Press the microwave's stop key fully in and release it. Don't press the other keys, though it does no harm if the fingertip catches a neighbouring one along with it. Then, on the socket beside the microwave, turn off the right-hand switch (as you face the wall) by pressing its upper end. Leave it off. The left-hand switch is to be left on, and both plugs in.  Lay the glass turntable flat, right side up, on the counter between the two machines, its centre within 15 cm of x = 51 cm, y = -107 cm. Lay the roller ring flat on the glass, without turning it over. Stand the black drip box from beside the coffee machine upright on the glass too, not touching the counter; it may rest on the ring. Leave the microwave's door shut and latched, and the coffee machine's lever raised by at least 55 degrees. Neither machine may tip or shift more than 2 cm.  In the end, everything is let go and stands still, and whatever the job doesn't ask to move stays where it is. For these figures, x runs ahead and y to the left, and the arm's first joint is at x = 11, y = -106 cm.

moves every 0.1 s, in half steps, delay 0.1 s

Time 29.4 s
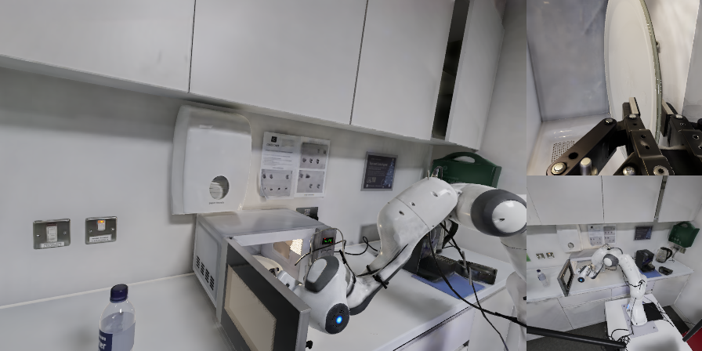C506 R513610456451525583513597478022e636518402

R502488501
R504488499
R504488499
R504488499
R504488499
R504488499
R505490497
R503490497
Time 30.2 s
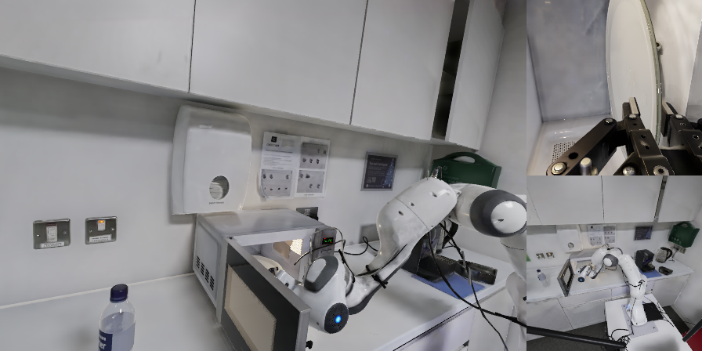C506 R513610457451525583513597479022e636518402

R503492497
R503494497
R505496497
R506500496
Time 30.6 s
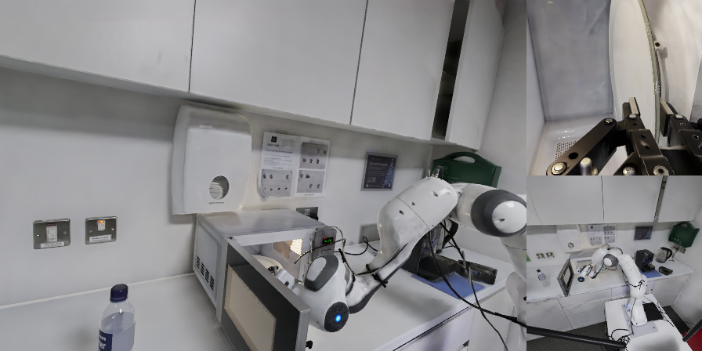C506 R512608457451524584512597479022e636518402

R506502496
R506502496
R505502497
R503500497
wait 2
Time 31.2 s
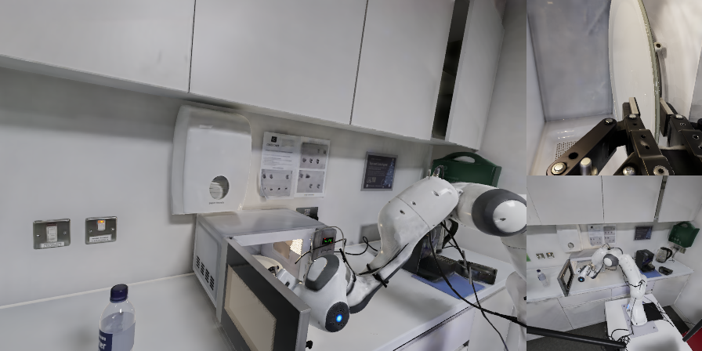C506 R513608457451524583513597479022e636517402

hold
hold
R500500500500500500478
R500500500500500500478
R500500500500500500481
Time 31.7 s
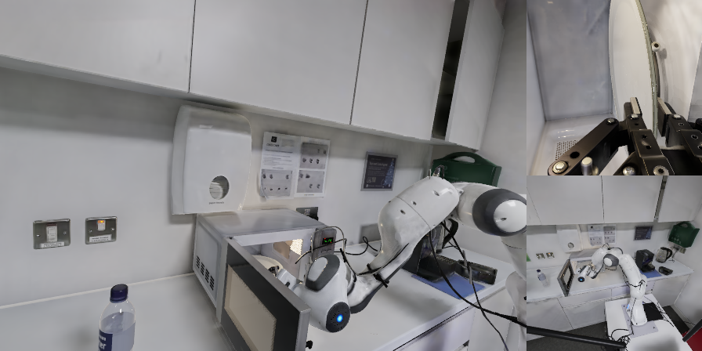C506 R513608456450524583513597479010e637517402

R499500502500500500490
R499498504500500500490
R499496504499500502490
R499496504
R499496504
R499496504
R499496504
R499480496507500504490
R501464490514500509490
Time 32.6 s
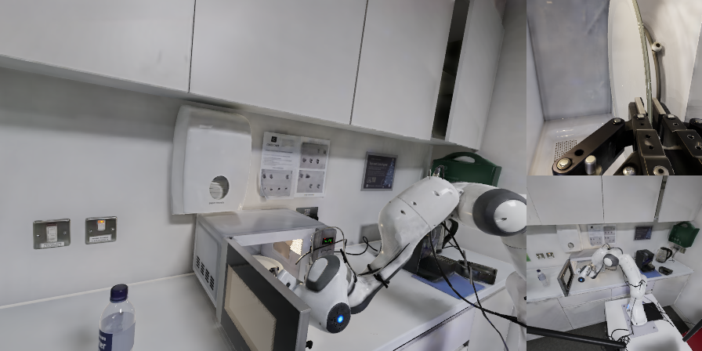C506 R513609456450524583513597479010e637517401

R505446485521500511490
R507434479527500515490
R506442481521500511490
R504454487516500510490
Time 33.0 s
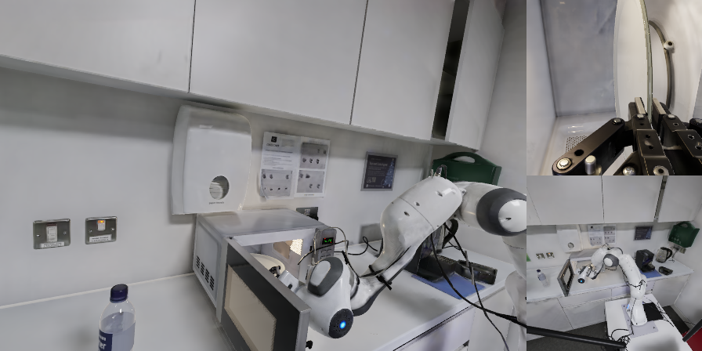C506 R514604454449516585509599486010e637516400

R502464494513502506490
R501470503511502506490
R501474503509502503490
R499476502509500503490
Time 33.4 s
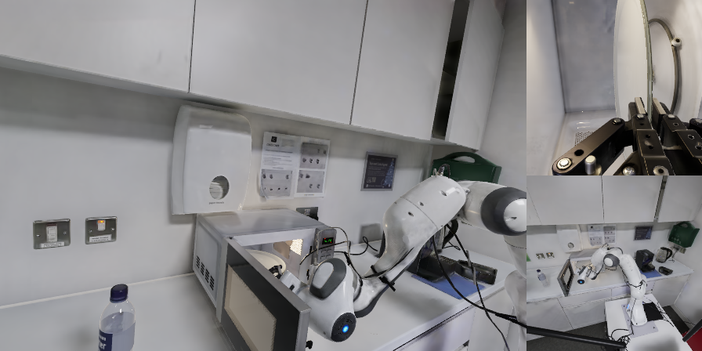C506 R514603453449515585507599487010e638516399

R500480500508500503490
R501486498506500502490
R501492498
hold
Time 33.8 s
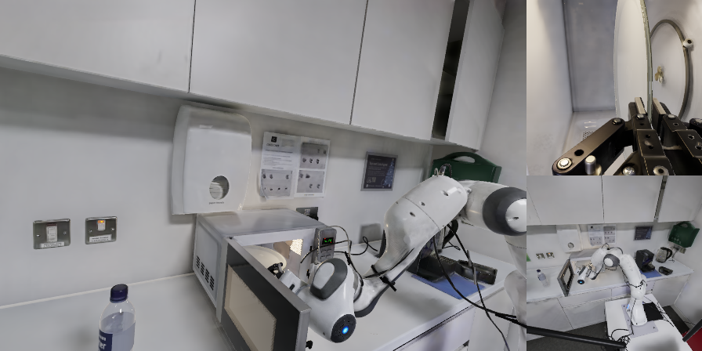C506 R514600453449511585506599491010e638515398

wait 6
R511502479
R523500457
R535500440
R543498428
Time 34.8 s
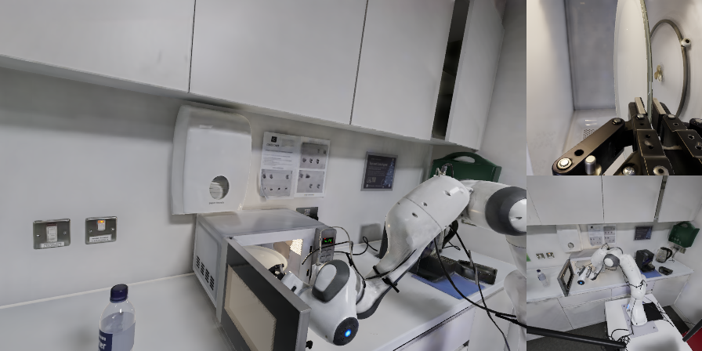C506 R515600451449510585506599492010e639515397

R550498426
R553498425497504501490
R553498425
R553498425
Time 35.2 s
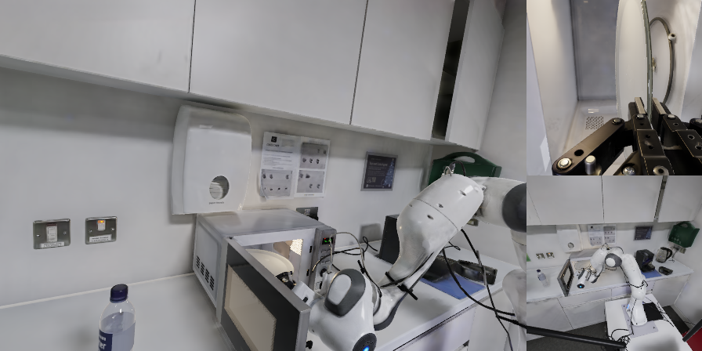C506 R521600441448509585505600493010e642512394

R552498427
R551498429
R551498429499506497490
R553498429499506497490
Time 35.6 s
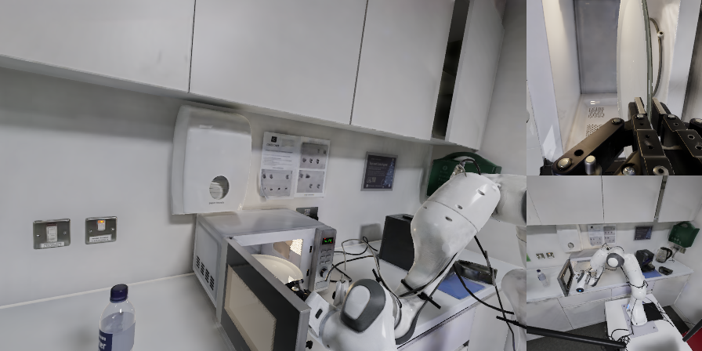C506 R527599430448508585504600493011e645509390

R559498425499508497490
R564500422498512499490
R553500444498510499490
R556500445499514497490
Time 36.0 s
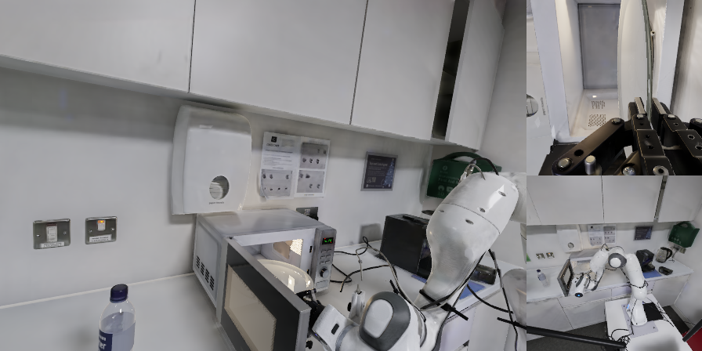C506 R533599419449507585504600494011e647508387

R560500446497516497490
R569498439497520497490
R555500449497516497490
R561498449497518495490
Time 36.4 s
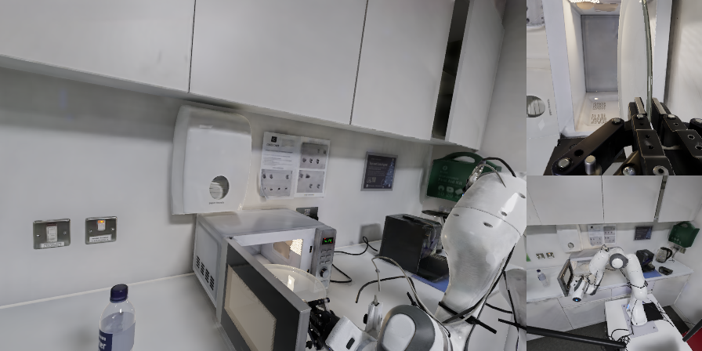C506 R540598410453507588502600493011e649507383

R568500449497520495490
R582500445497524495490
R565500457497520495490
R573500464497522495490
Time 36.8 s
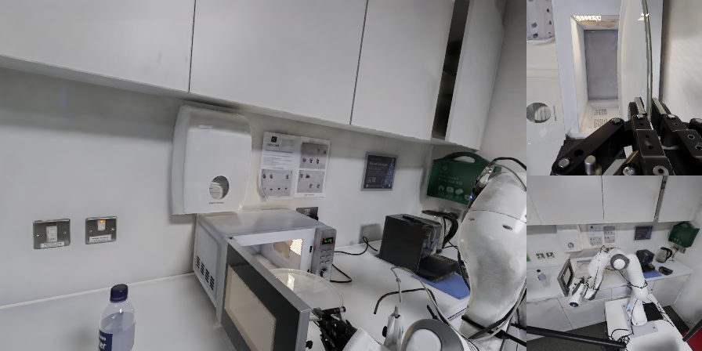C506 R549598402459507591502600493011e650507380

R584500471497528495490
R597500474497532495490
R577500477497526495490
R581500485497528495490
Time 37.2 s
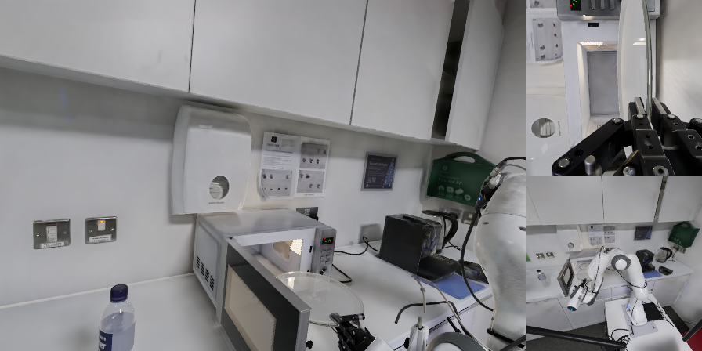C506 R559597398469507595501600493011e652507377

R588500496497530495490
R604500503497536495490
R584502501497530495490
R585502512496528494490
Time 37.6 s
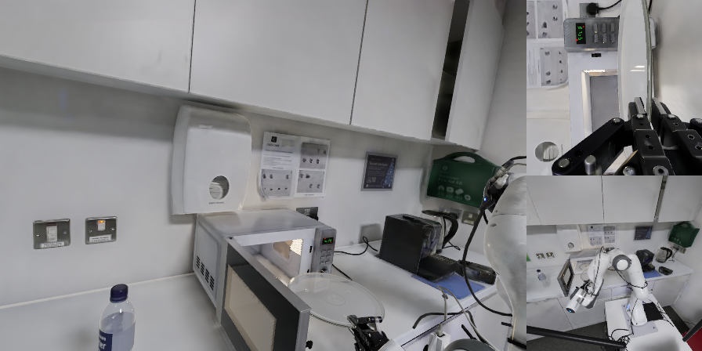C506 R570596397482507598499600493011e653506376

R589504524496530494490
R602504536496534494490
R583502530496528492490
R580502539496528492490
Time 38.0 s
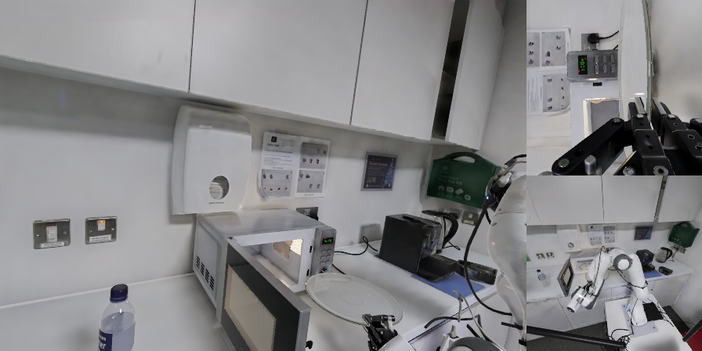C506 R581597401494508600498600492011e654505377

R581502548496530494490
R590504558496534494490
R575504546496528494490
R574504550496526494490
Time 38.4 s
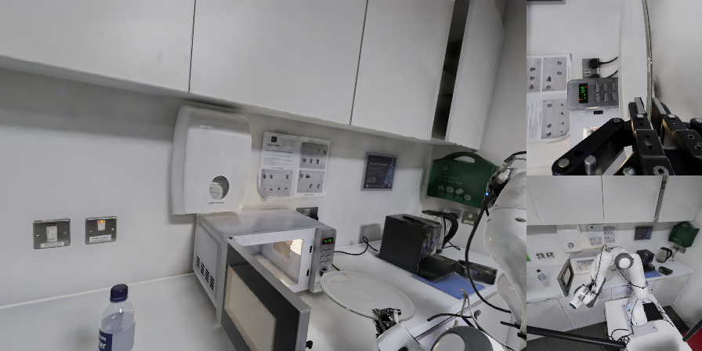C506 R591597409507508599497600492011e656503379

R574506555494528494490
R582508563493532496490
R568508548493526496490
R564512553491526495490
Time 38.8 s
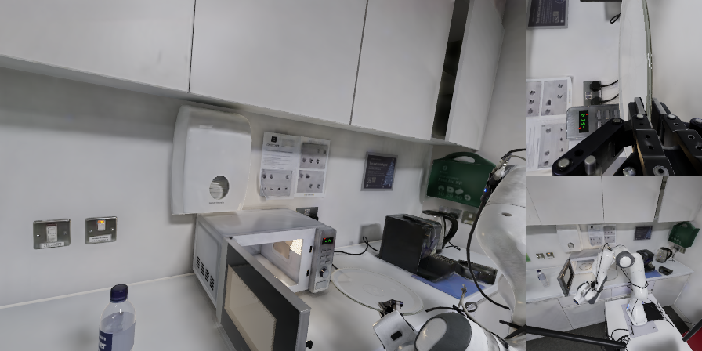C506 R598596417517508598496600493011e658502382

R561516558491524497490
R564522568489528496490
R552520553489522496490
R550522557489524496490
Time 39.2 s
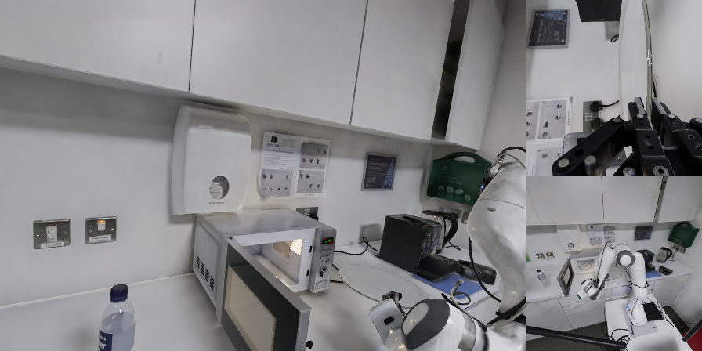C506 R605597427526508596495600493011e660501385

R547522560488524498490
R548524571488526498490
R541522554490520499490
R540522558490520499490
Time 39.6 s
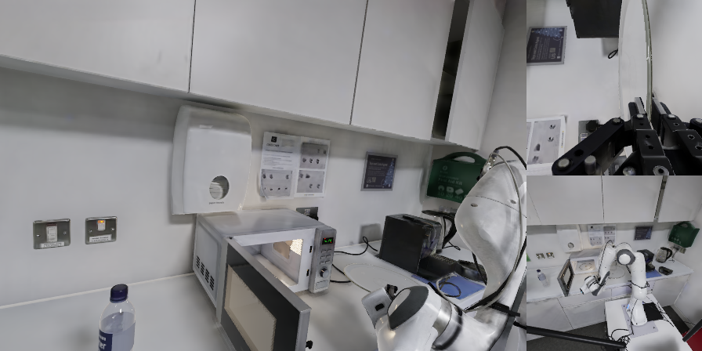C506 R610599437536510593494599491011e660500389

R538522561490520499490
R538522570490520499490
R535528567487520500490
R527534558485516501490
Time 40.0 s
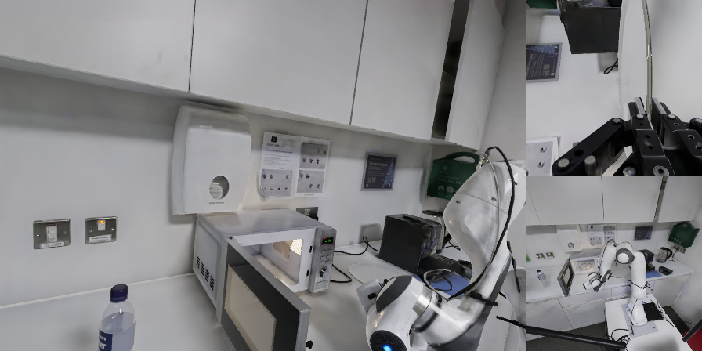C506 R615601447544513589492599489011e660500392

R517540537482510502490
R510544520480504504490
R506548508479502506490
R504548501479500506490
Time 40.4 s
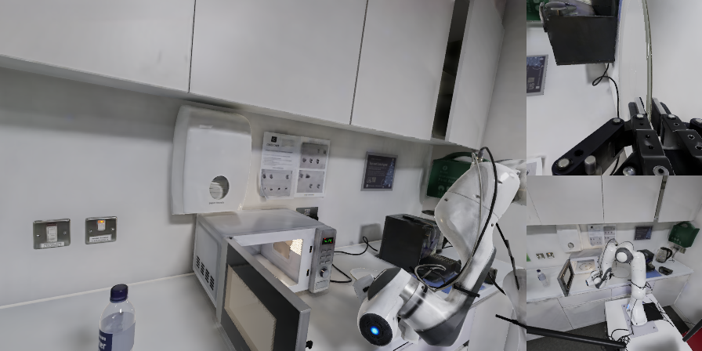C506 R618607454549520585488598483011e660500395

R503546499474500508490
R503544497472502509490
R505530497476502509490
R508528496472502509514
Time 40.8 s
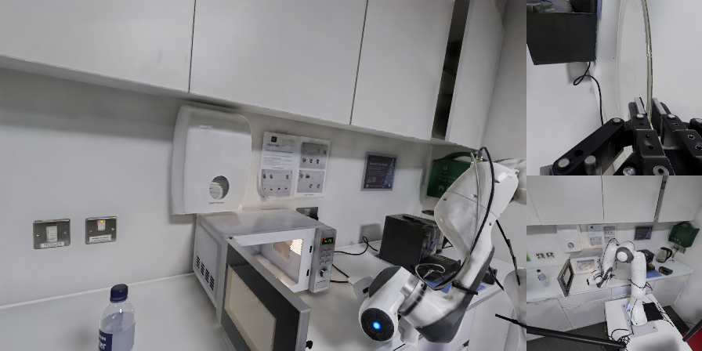C506 R618613454546530584483595475011e662499396

R507534492467502510512
R505538491465502511512
R506534489470504507500
R506536487470504507500
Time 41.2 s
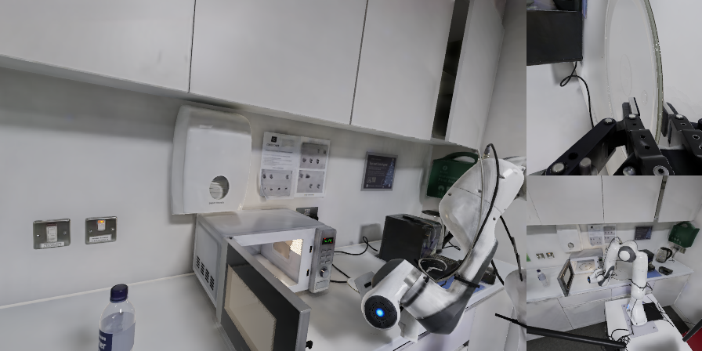C506 R617615455543539581478592468022e666497397

R505540485468504506500
R506544483466504507500
R505538485470504507500
R505530485475504504500
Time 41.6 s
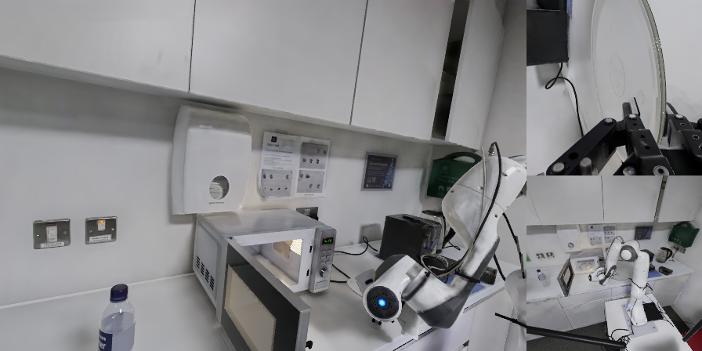C506 R618617456542546578475589461022e669496397

R503524484478504501500
R504522482481504500500
R502522482483504501500
R501524484483504501500
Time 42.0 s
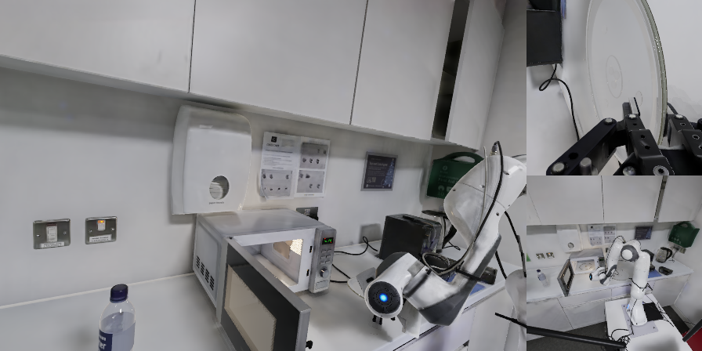C506 R618618455541550576474587458022e671496398

R498518487485504501500
R497512491489502501500
R498504493
R497502495
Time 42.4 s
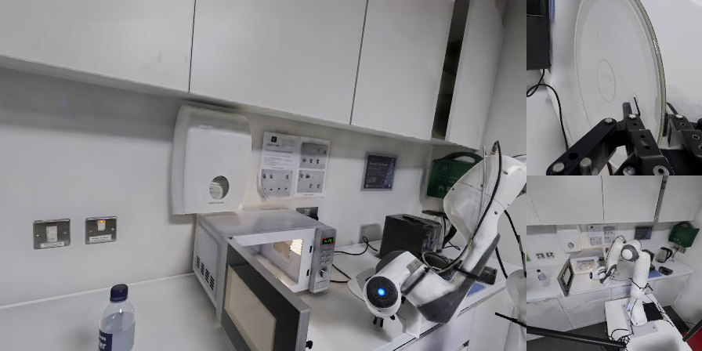C506 R619620454542555572473584453022e671495398

R497502497
R499504497
hold
hold
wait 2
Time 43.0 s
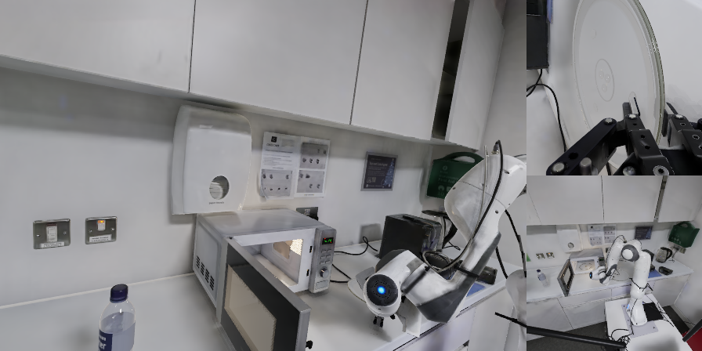C506 R618620454542555572473583452022e672495398

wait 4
R493502489
R486502478
R481500468
R474496464
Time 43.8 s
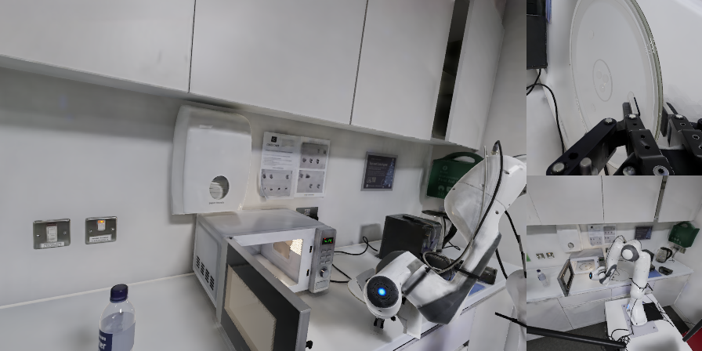C506 R618621451542556572473583451022e671495398

R472490463
R472484463506502500500
R477458467506502500500
R480432470505502497500
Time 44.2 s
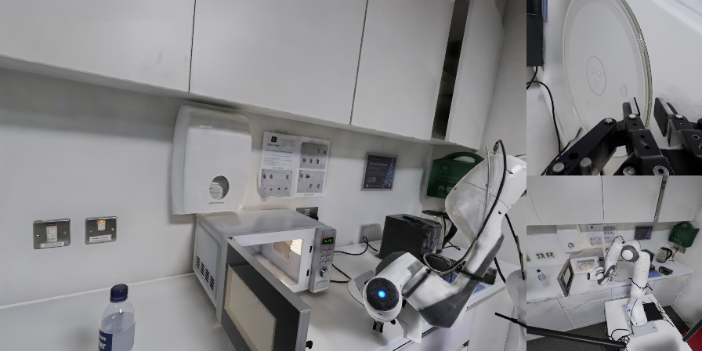C506 R615620447541556572473583451022e671496397

R480398470
R481368468
R489390475
R497426484
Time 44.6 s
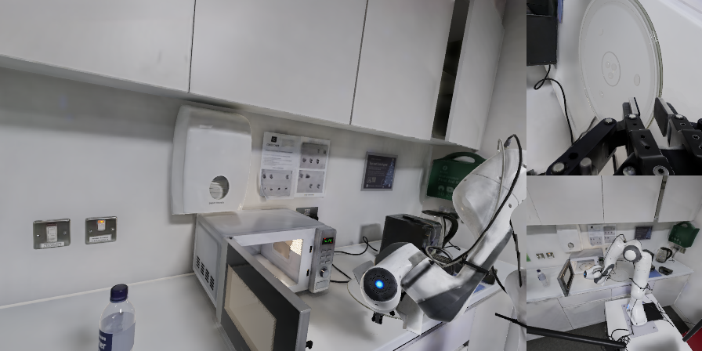C506 R611606442542555572473584453022e675494395

R505464491
R508484496
R508492496
R508492496
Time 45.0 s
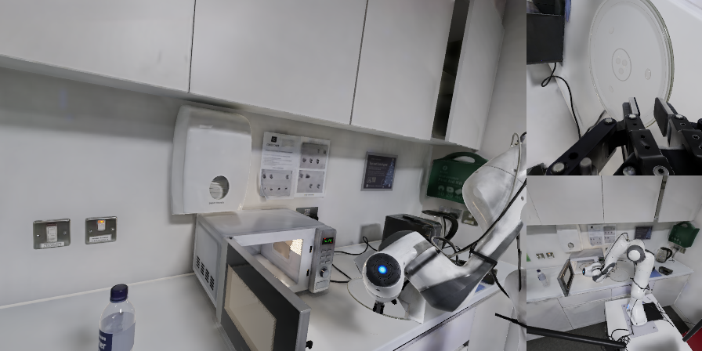C506 R610602442542555572472583452022e679493394

R506494496
R503494497
R503496499
hold
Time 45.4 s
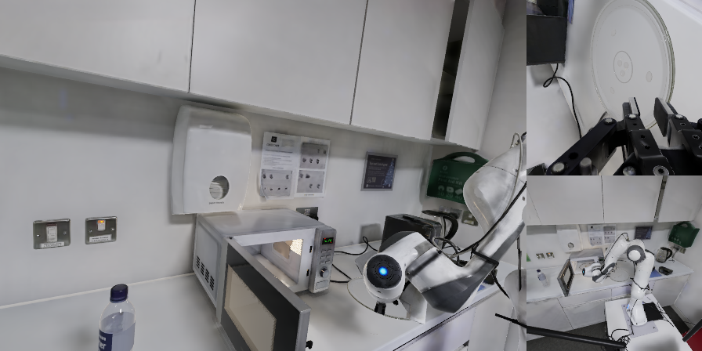C506 R611602441542554573474584453022e679493394

hold
hold
hold
hold
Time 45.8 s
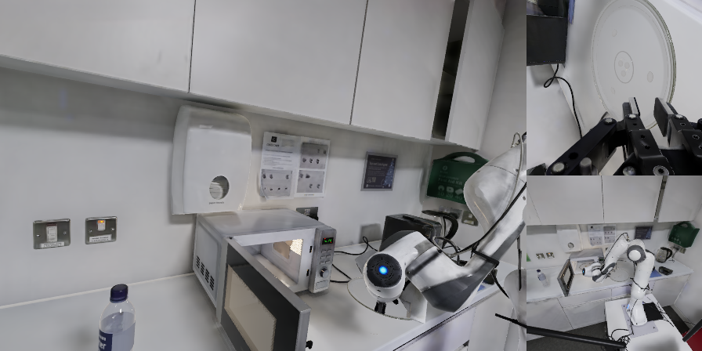C506 R611602441542554572473584453022e679493394

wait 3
R493502502501500504500e497500501
R475502504504502512500e489502501
R446502509509504522500e478504503
R410502516513506538500e461510504
R372504524519508551500e441514506
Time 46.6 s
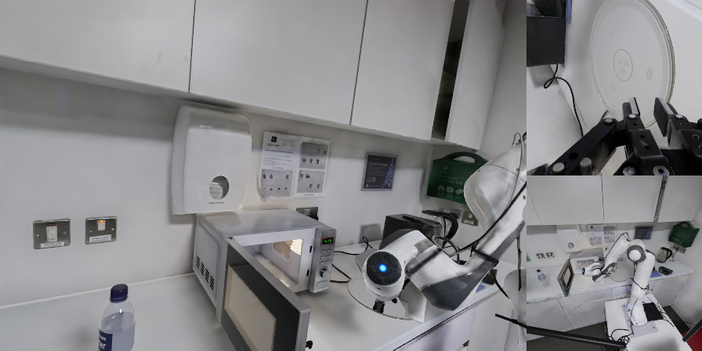C506 R609601441541556572469583454022e679493394

R341506533522510560500e422522507
R318510538526514568500e402528509
R303514541526516572500e389536509
R294516542524518578500e385542510
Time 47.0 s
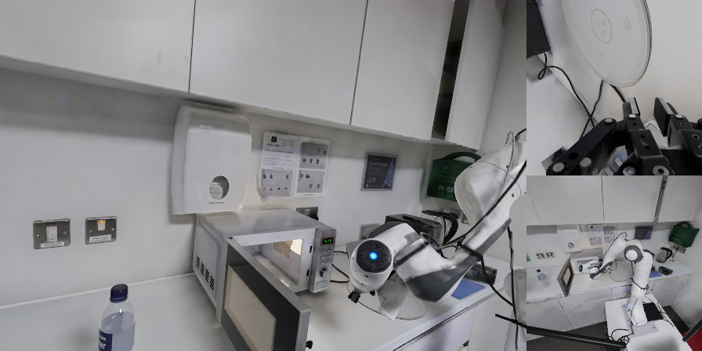C506 R587599445525560576439571464022e672495395

R289516545522518579500e382548511
R289514543519518580500e385552510
R295512539517516580500e389556509
R305512534514514577500e396558509
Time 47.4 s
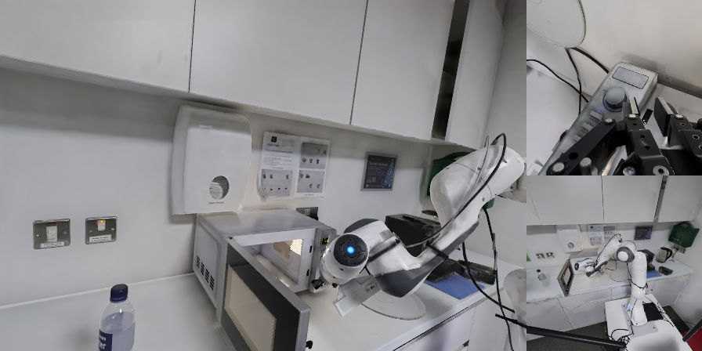C506 R560598450508560579413543476022e660500396

R322512529512512571500e404558508
R340512524510510565500e413556507
R360514520509508556500e424552506
R385514516506504544500e435546504
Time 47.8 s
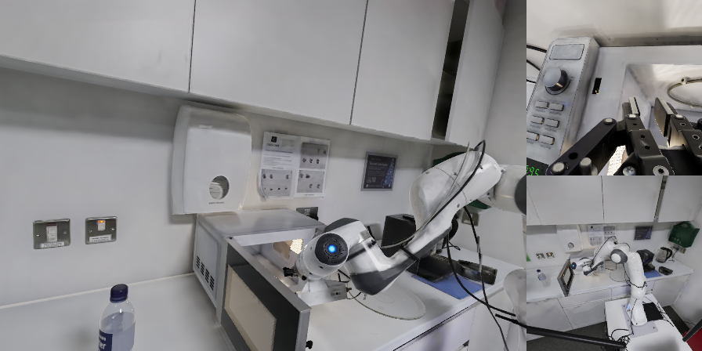C506 R541597453496558581403517483022e651505397

R412516511504502531500e449538502
R439516507504500520500e463528502
R456516504504498512500
R467516504504496508500
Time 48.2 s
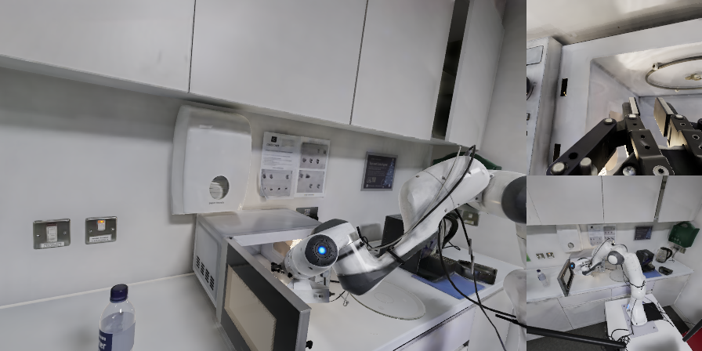C506 R532597454490556582401503486022e647508398

R472516503504496508500
R473518504504496506500
R474518502504496506500
R478518503
